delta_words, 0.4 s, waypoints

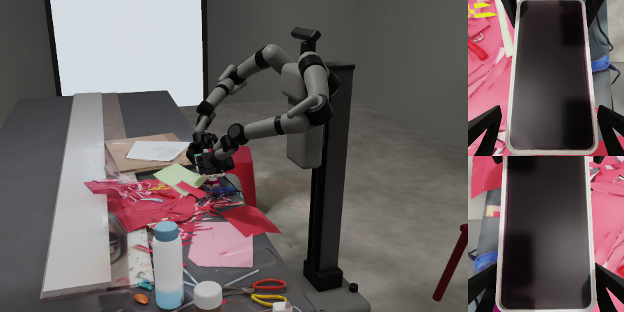R -117 704 1825, 21 77 -61, -95 0 -32, 81. L -82 688 1718, -21 77 61, 94 -1 33, 89. Camera 841, 0 34 94, 100 0 0

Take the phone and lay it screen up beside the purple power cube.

R close 41 L right 3 up 37 near 18 ccw 1 open 1
